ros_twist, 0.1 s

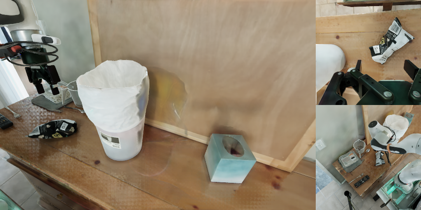R 352 23 208, -17 -23 -96, -4 97 -23, 88. Camera 75 -559 525, 75 34 -56, 44 -90 5

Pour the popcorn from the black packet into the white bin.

twist: {linear: {x: -0.025, y: 0.026, z: -0.129}, angular: {x: 0.21, y: -0.28, z: -0.99}}
gripper: {position: 0.088}
